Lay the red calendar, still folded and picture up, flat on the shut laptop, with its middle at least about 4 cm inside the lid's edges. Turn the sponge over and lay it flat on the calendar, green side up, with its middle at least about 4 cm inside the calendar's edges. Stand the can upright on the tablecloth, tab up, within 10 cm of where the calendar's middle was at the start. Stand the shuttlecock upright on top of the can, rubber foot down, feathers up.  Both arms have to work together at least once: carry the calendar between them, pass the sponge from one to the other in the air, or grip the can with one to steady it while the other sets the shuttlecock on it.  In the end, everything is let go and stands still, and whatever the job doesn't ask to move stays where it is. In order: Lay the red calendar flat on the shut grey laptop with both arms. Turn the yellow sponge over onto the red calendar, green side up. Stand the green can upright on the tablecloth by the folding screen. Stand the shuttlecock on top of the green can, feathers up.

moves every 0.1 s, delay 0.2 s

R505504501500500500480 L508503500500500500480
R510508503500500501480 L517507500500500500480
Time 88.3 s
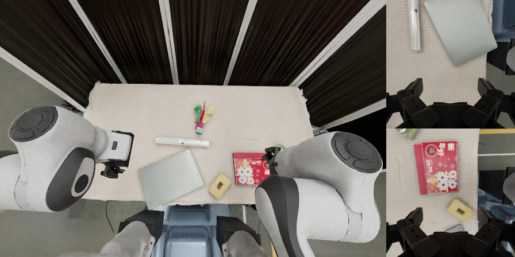C570 R561644262501600497493497400085e551557147 L436641276502600500494500400085e427557158

R525519506500499501483 L540516500500499499483
R539530510501498502493 L561525500500498499494
R554543513500497503500 L578534500500497498500
R562551513500496503500 L585540500499497499500
R565555514499496503500 L588543500499497498500
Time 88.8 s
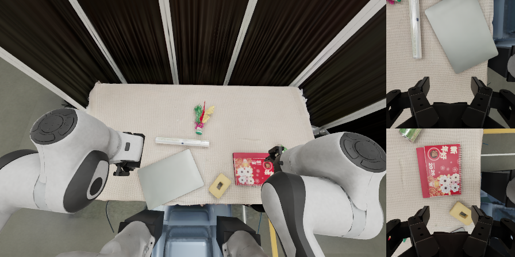C570 R567647264500600499493499400065e552556150 L447643276502600501493501400065e427556159

R566556515499495503500 L588543501498497498500
R564556516499495502500 L588543502498496498500
R564554517499495502500 L588542503498496498500
R560553518499495501500 L590540505498496498500
R555553518498496502500 L592540505497496497500
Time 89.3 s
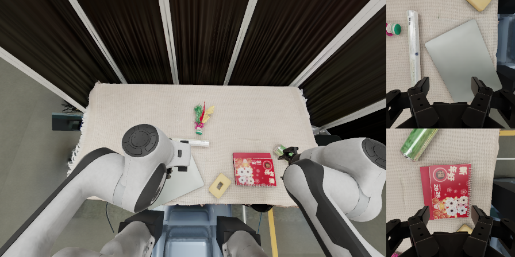C570 R590665269494600501496501400065e556551167 L479656274504600502495502400065e430552171

R545555517498497502500 L594541505497496497500
R538556516499497502500 L595542505496496497500
R529557514499497501500 L593543506497496497500
R521557512499497501500 L591544507497497498500
R513551509 L584548507497497498500
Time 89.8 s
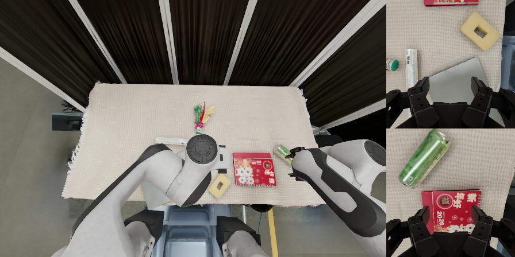C570 R607682273492600501499501400065e563550190 L510668273506600503498503400065e439550192

R507545507 L578551507497497498500
R503534506 L567556507497497498500
R500525506 L559559506497497498500
R499515506 L545558506497498498500
R499508505 L535555507498498499500
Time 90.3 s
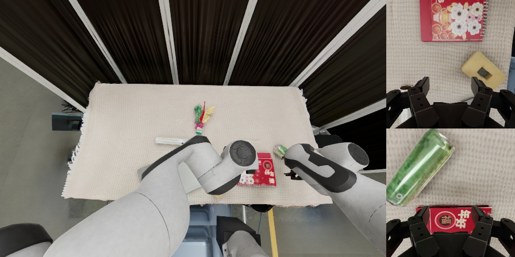C570 R611698274491600500500500400065e566554208 L537683273508600502500502400065e450556217

R500505505 L524544507
R499504504 L516533507
R499504504 L511520506
R499504503 L508511505
R499504503 L506506504
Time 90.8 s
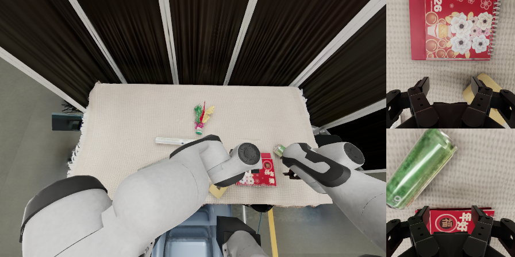C570 R611700274491600500501500400065e567555211 L546699273508600499501499400065e459565231

R499504502 L505504503
R500502501 L504505503
L503505503
L503505502
L503505501
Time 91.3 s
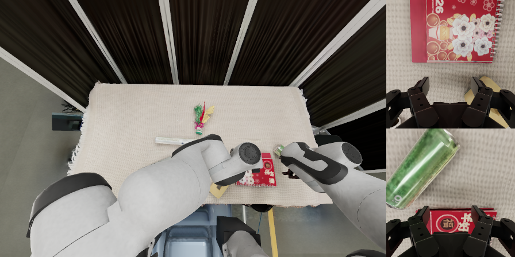C570 R611701275491600500502500400065e566555212 L547700274508600500501500400065e460566233

L502503501
L501502501
hold
hold
hold
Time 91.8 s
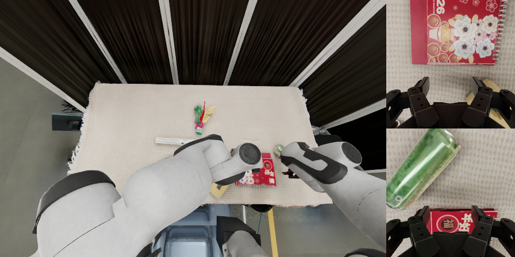C570 R611701275491600500502500400065e567555212 L548701275508600500502500400065e461567233

hold
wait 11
R499503499 L499503499500500500479
R499507498 L499506498500500500479
R497518497 L498516497500501500483
R497528496500498500500 L498527495500501500493
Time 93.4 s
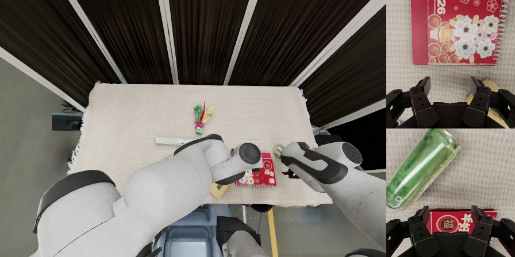C570 R611701275491600500502500400065e567555212 L548701275509600500502500400057e461568234

R497535495 L498532495
R497539495499497499500 L499534494
R498534497 L500528496
R499527499 L501521498
R500521501 L501515500
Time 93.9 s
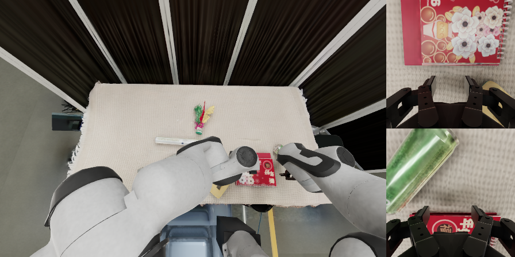C570 R610708274490600501503501400065e567557217 L547709273508600500500500400045e464570236

R500517503 L502512501
R501514504 L502510502
R501513504 L502510502
R501512505 L503509502
R501510505 L503507502
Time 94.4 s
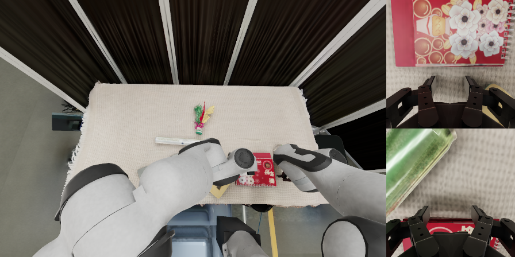C570 R610713272491600500504500400065e568560221 L547713273508600500500500400045e465572237

R501509505 L503506502
R501508505 L503506502
R501508505 L503506502
R501508505 L503506502
R501508504 L503506502
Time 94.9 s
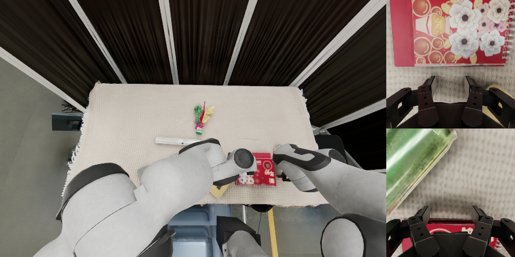C570 R610714273491600500504501400065e569560222 L547713273508600500500500400045e466572237

R501506503 L503506502
R501504502 L503506502
R501504502 L503506502
R501504502 L503506502
R497503501 L508504502
R491501501 L515501502
R486501501 L521502502
R481501501 L524502502
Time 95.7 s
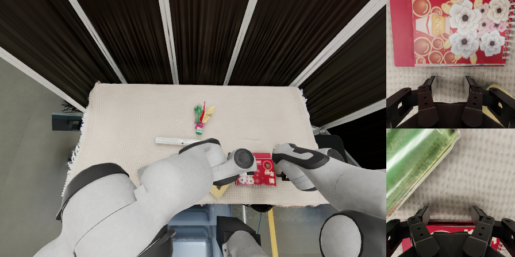C570 R610715273491600500504501400065e569561223 L547713273508600500500500400045e466573237

R478501501 L521503502
R475501501 L517504502
R473501500 L513504502
R472501499 L514504502
R470495499 L515498502
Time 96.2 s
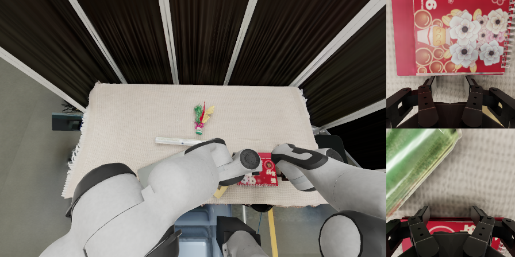C570 R610715274492600501504501400065e569561223 L553713273509600501500501400045e468574238

R470495499 L515498502
R469495498 L515498502
R469496497498500502500 L517498501
R469497495497500503500 L518498501
R470497494497500503500 L519498500
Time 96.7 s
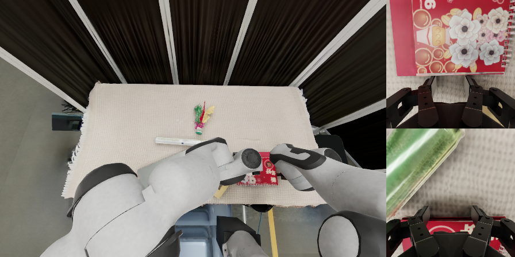C570 R609714275494600502503502400065e568561223 L552713273507600501501501400045e468574237

R471497493497500503500 L520498499
R472497493497499503500 L520498499
R472497493497499503500 L520498499
R472497493497499503500 L520498499
R472497493497499503500 L520498499
R472497493497499503500 L520498499
R472497493497499503500 L521498499
R472497493497500505500 L521498499500501496500
R471497493497500507500 L521498499500501494500
R470497493497500508500 L522498499500501493500
R469496493497500509500 L523498499500500492500
R468490493497500509500 L523492499500500492500
R467484493497500508500 L522486499500500492500
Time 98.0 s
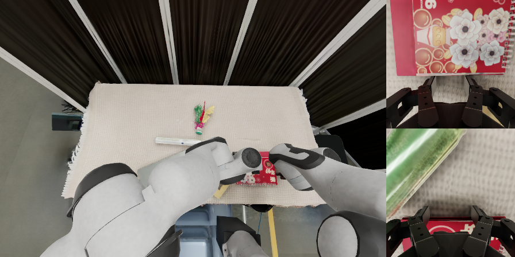C570 R609714275493600502503502400065e568561223 L552713274507600501501501400045e468574238

R460469493497500508500 L516471498500500492500
R454455493497499508500 L510456497500500492500
R442448491497499507500 L499447495500499492500
R443457489497500507500 L501453494500500493500
R434460485497500506500 L492454490500500494500
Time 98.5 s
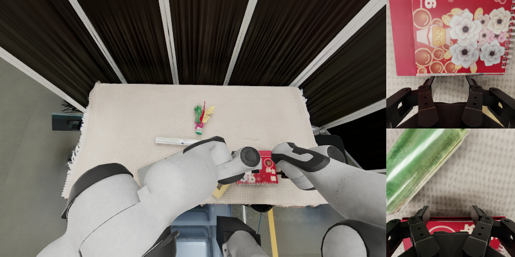C570 R608709277492600502504502400065e567559219 L551710275508600501503501400045e466572237

R427471481496499506500 L485462486499500495500
R435480480495500506500 L493471486499500495500
R430484480495499505500 L487474486499500495500
R432487481495499505500 L490477486499500494500
R426489482495499505500 L484480486500499494500
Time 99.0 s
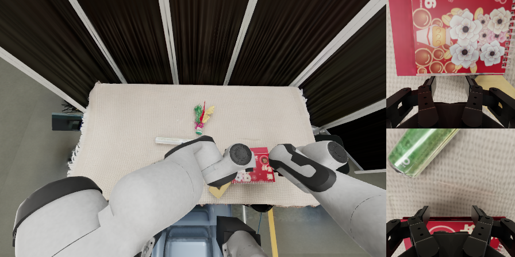C570 R597699278490599503506504400065e563553207 L540700275509600501505501400045e457564230

R421491483496499504500 L479482487500499494500
R418492483496498504500 L475484487501499493500
R432492483496499503500 L489485489502500493500
R446492483497500503500 L503485491503501492500
R446493483497500503500 L503485491503500493500
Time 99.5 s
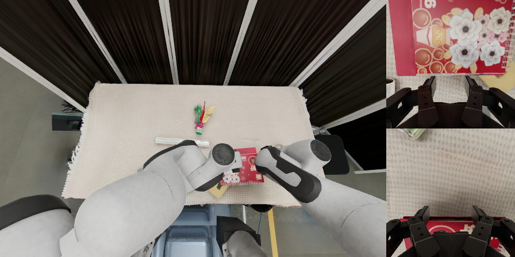C570 R581698278488599501510502401065e560552203 L525699273507600499508498400045e451558224

R439493483497500502500 L496485491502500492500
R428494485497499502500 L484486491502499493500
R434494486498500502500 L490487493503500493500
R432493486498500502500 L488487494504500494500
R432493485498500502500 L487486493504500494500
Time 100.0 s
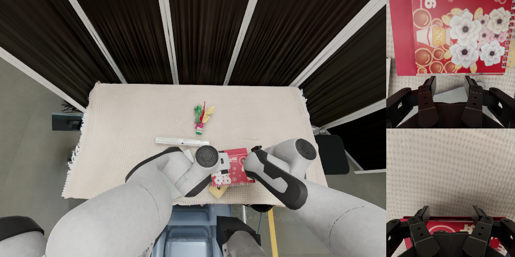C570 R570698278488599500513501401065e558551201 L513698271509600498512497401045e447555218

R428493485 L482486493504500494500
R437493485499501502500 L491487495504501494500
R435493486499501502500 L488487495505501495500
R434493486499500502500 L487488495505500495500
R429492486 L481488494504500496500
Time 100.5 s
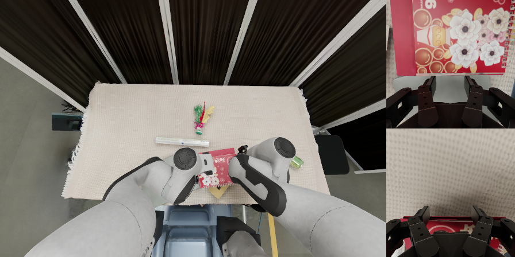C570 R555698278488599499517501401065e555551201 L499698269510600498515497401045e443552210

R439492486 L489488496504501496500
R437492487499501502500 L486488497504501496500
R436492488499501501500 L484488497504501496500
R431493488499500501500 L478489497504500496500
R440493489 L487490498504501497500
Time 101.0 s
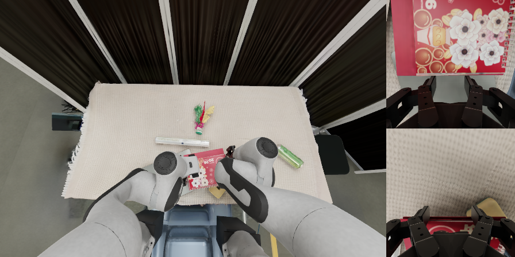C570 R541698277487599498520501402065e552551201 L485697267511599500518498402045e441550201

R438493490 L485489499504500497500
R437494491498500501500 L483489500503500497500
R432495492498500501500 L477489500503500497500
R440496492 L486489501503500497500
R439500492498500501500 L484491500503500497500
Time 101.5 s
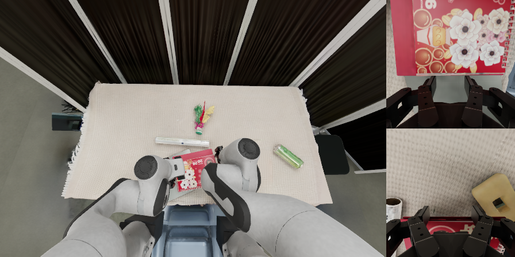C570 R527697277488599499522501403065e549551200 L471698265511599501521498402045e438549195

R437502492498500501500 L482493501503500496500
R438504493 L481495501502500496500
R435509493498500501500 L478501502502500497500
R437513493 L480506503502501497500
R444513494 L486506503502501497500
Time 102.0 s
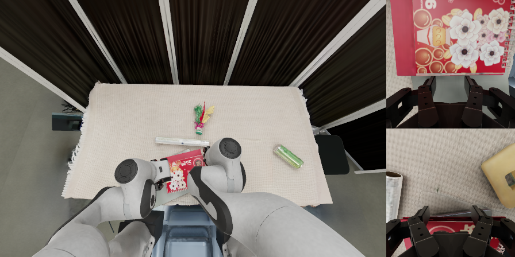C570 R513698277487599498525501403065e546552204 L457698263511599501524499403045e435549191

R451516493 L493511504502501497500
R456517493 L497514502
R460516491 L500516501
R464512491 L504514500
R468509491 L508512500
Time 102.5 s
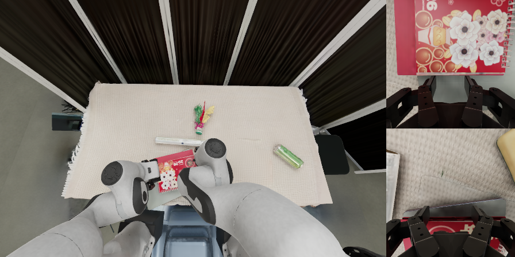C570 R503704277487599497526501403065e541555211 L448702263513599504525500403045e434549196

R472506492 L512510502
R474505493 L514509503
R475503494 L516508505
R475503494 L517509506499502498500
R475503495 L518509507499502498500
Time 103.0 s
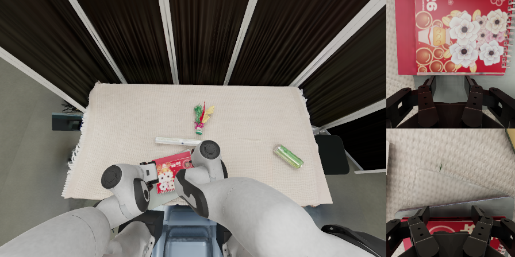C570 R500709276487599496527499404065e539558217 L445707262511599504525501403045e435550203

R475503495 L518509507499502497500
R476500495 L519506507499502497500
R476498495 L519504507499502497500
R476496495 L520502507499502497500
R475496494 L521501507499502496500
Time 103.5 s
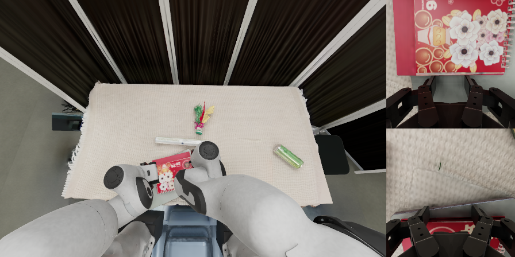C570 R500712276488599496526499404065e538559219 L445709262510599504525501403045e436551208

R475496494 L521501507499502496500
R475496494 L521501507499502496500
R475496494 L521501507499502496500
R475496494 L521501507499502496500
R475496494 L521501507499502496500
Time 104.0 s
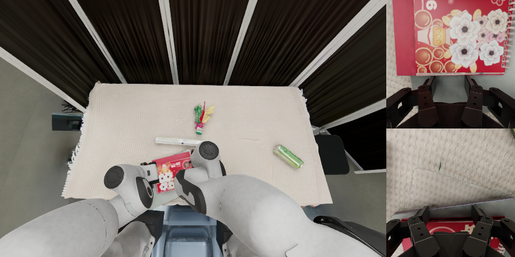C570 R500712276488599496526499404065e538559219 L444709262510599504525502403045e436551209

R475496494 L521501507499502496500
R475496494 L521501507499502496500
R475496494 L521501507499502497500
R478496495 L518501506499502497500
R481496496 L515500505499502497500
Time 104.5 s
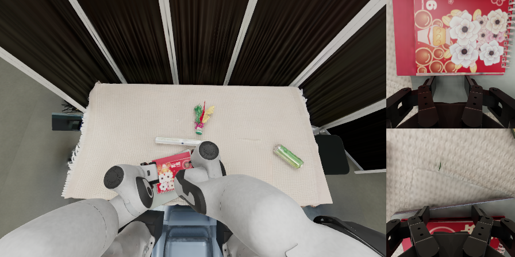C570 R500712276487599496526499404065e538559219 L444709262511599504525502403045e437551208

R488495498 L508500503499502497500
R496495500 L500499501499502497500
R503481501500501501500 L495486500499502496500
R509467502 L490474498499502496500
R522450496501494499520 L494452501500502492540
R533436488501489498520 L496434503501501489540e569516375
R550434474502481495517 L502422510503503482537e566521379
R565438461504474493508 L507415516506504477527e555523397
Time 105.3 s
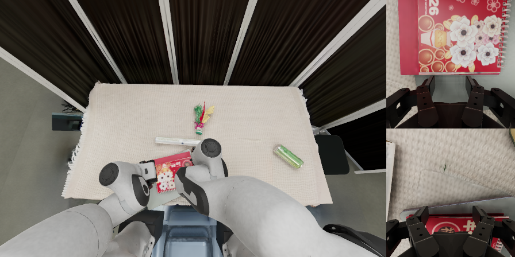C570 R501706278486599496527500404072e540557214 L445705263516599502524498403053e438550200

R575453450505469491500 L518418523508505470518
R579466444505467491500 L532425528509506464509
R572485446504470491500 L542432532508507458500
R563499451503473492500 L545436536507507455500
R546513461502480494500 L546438539507507453500
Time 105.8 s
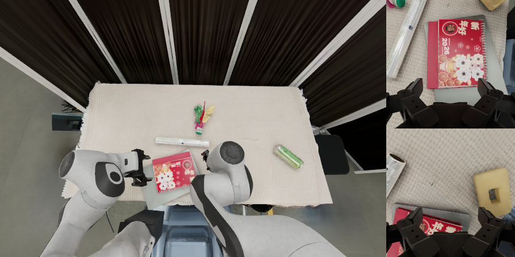C570 R520690270493600498558502418085e549549190 L451677271546589505519496402085e449554174

R533523470502486496500 L546439542507507453500
R520524481502491498500 L546442544507508453500
R513522487501495498500 L545444545507508453500
R509515492500497498500 L543462544507507455500
R507509495 L540479542507506458500
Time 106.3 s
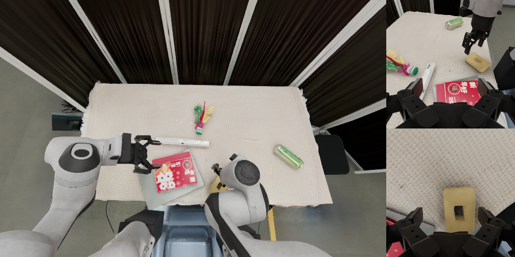C570 R533695260499600500573501432085e552549182 L468654282585553505510494401085e439550186

R507504496 L534504537507505463500
R506501496 L528520533506504468500
R506500497 L520525527506503475500
R506500497 L514523523505502480500
R505500496 L508512518505500486500
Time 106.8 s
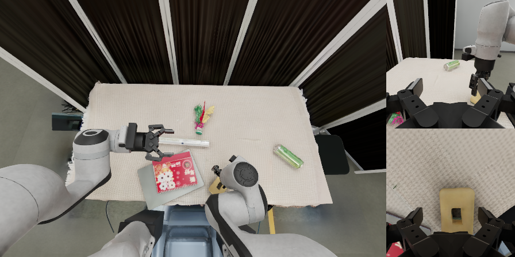C570 R534698259499600499574500433085e551549186 L481651292599515500501496400085e427551212

R504500496 L505500514505499490500
R502500496 L504492511505499492500
R500499497 L503487509505499494500
R499498498 L503487507505499494500
R499498499 L503488506505498494500
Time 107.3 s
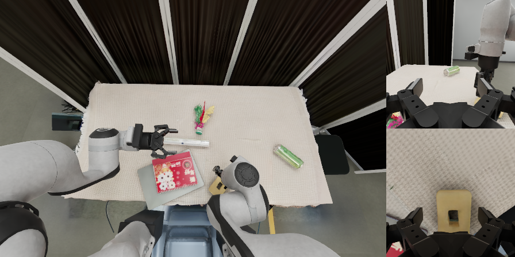C570 R535698258500600499575499434085e552549186 L483659296600505498499496400085e421557228

R498498499 L503491505504498495500
R498498499 L502495503502499497500
R498499499
hold
hold
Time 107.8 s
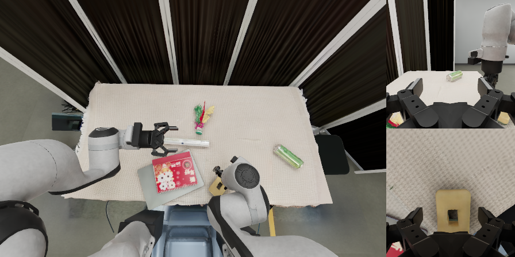C570 R535698258500600500575500434085e552549185 L483655297600500500500500400085e421557228

hold
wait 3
R500508498
R501515495500499501500
R501527494
R501537494
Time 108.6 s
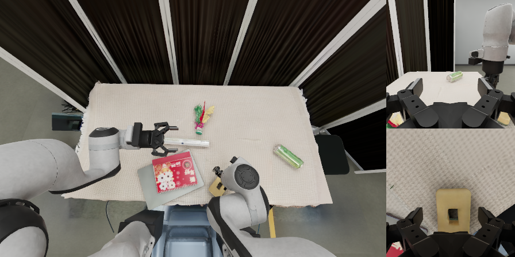C570 R535698258500600500575500434085e552549185 L483655298600500500500500400085e420558229

R501540496
R500540499
R500533501
R500526503
R500517506
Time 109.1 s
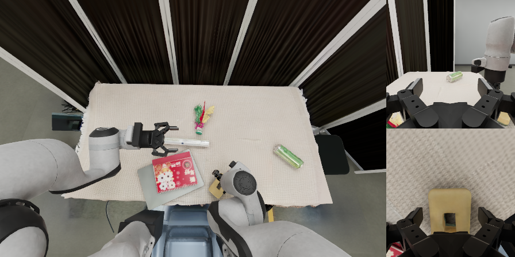C570 R535707255499600501575501434085e550550196 L484655297600500500500500400085e420558229

R499511507
R499507508499499500460
R499506507499499500460
R500505507499499500460
R500506506499499500460
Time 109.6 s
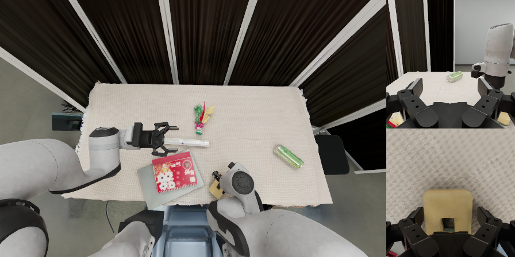C570 R535712254499600500575501434077e548552204 L484655297600500500500500400085e420558229

R500505505499499500460
R501505503499499500460
R501504502500499500460
R502504501500499500460
R502498501
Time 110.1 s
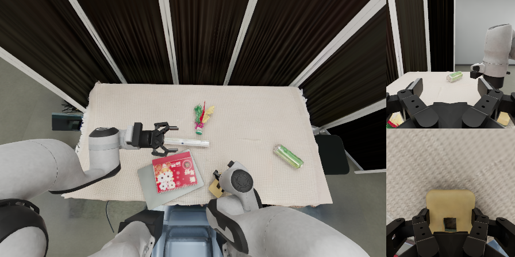C570 R535712256499600500575501434057e548552205 L483655298600500500500500400085e420558229

R502492500
R501475502499500501490
R501459503
R499443512496503506490
R497431520496505511490
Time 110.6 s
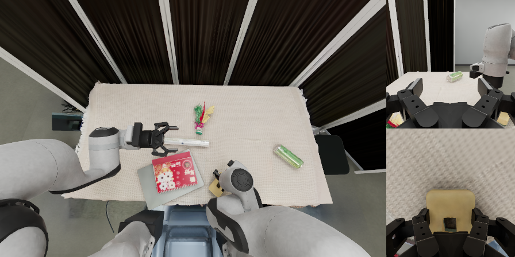C570 R535711257499600500576500435057e549552203 L483655298600500500500500400085e420558229

R493427534493508519490
R487428544491510525490
R482434553487512531490
R479440559485513535490
R477449560484513537490
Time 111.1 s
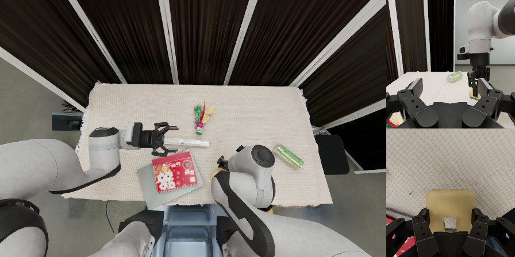C570 R535690269483598493568507427057e554549189 L483655298600500500500500400085e420558229

R476458559483513537490
R476469554483513537490
R476476549483513537490
R477483541484513538490
R478486535485513539490
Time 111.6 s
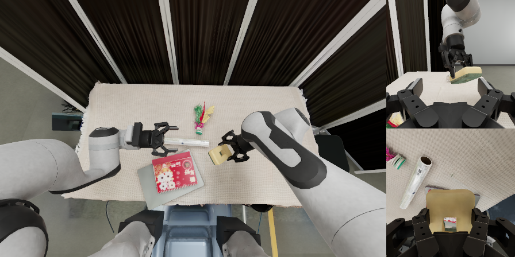C570 R530672288441579484545516412057e556552202 L483655298600500500500500400085e420558229

R479490526485514539490
R480493520486514540490
R479497513487514539490 L511508502
R479500508488515539490 L523515505
R474500506490513535490 L535519507
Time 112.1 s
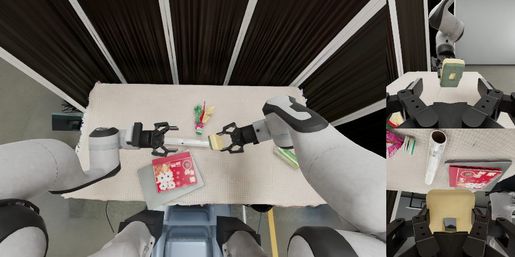C570 R525672298410542487519510402057e557560224 L484655297600500500500500400085e421558229

R470498505492512531490 L544521510
R466493505496509524490 L542517509
R465487505498506518490 L536513508
R469481505501504513490 L525510507503498499500
R475477504503503510490 L516508507503498499500
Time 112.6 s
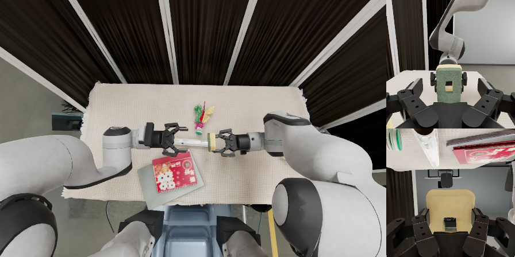C570 R518679298400509498502498400057e559571239 L495659298600500498498497400085e422559232

R483476504504503508490 L509507506503498500500
R489477503504503507490 L506507506503498500500
R491478503503502506490 L504507505503498500500
R492478502503502506490 L505507505503498500500
R492478502503502506490 L505507505502498500500
